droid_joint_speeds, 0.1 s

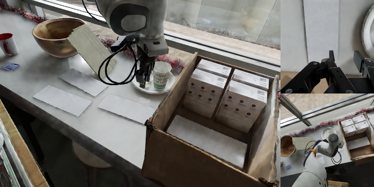R joints -11 21 -5 -123 6 145 49, 547 -146 140, -1 4 -100, 93 38 1, 40. Camera 134 -542 603, 52 53 -68, 73 -69 2

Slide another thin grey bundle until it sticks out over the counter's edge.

[0.18, 0.17, -0.02, -0.03, -0.08, 0.14, 0.22, 0.55]
